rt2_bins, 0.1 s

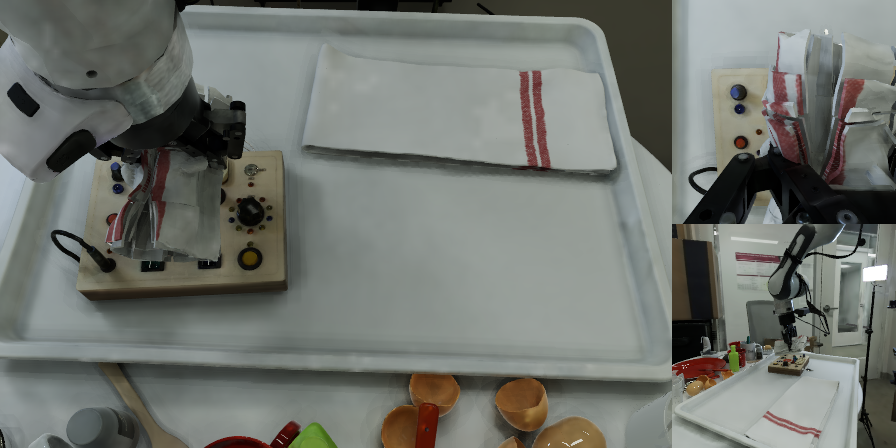R 598 -210 102, -21 -2 -98, -3 100 -2, 59. Camera 885 -80 534, -46 2 -89, 1 100 2

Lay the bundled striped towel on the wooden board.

0 128 127 125 128 128 128 198
